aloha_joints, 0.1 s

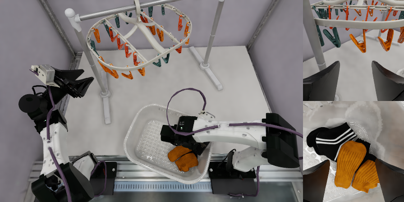R joints 72 86 57 -76 30 116, 115 -129 94, 39 -34 -85, -64 -77 1, 76. L joints 31 55 35 48 69 -28, 292 289 348, 75 -64 17, -65 -76 1, 54. Camera -113 10 856, 49 4 -87, 0 -100 -4
[0.540, 0.965, 0.616, 0.846, 1.211, -0.483, 0.61, 1.259, 1.499, 1.002, -1.325, 0.522, 2.031, 0.85]

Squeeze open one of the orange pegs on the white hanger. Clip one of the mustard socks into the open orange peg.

[0.493, 1.002, 0.633, 0.853, 1.180, -0.463, 0.61, 1.260, 1.508, 0.971, -1.276, 0.521, 2.031, 0.84]
